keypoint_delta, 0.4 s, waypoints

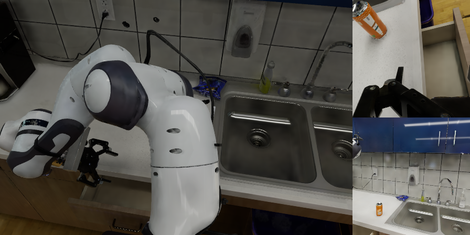R -208 824 523, 78 63 8, -16 32 -93, 86. Camera 1115, 0 74 67, 100 0 0

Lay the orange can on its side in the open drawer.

R625466636493537467491485457
